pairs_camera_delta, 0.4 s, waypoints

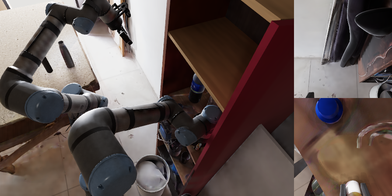R 255 247 1036, 1 60 80, 99 12 -10, 22. L -99 -315 1091, 44 39 81, 38 74 -56, 88. Camera 1194, 0 -60 -80

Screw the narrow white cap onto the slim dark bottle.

R: position x=-86 y=-48 z=-58 rotation rx=-0.3 ry=-15.2 rz=-19.8 grip=-22
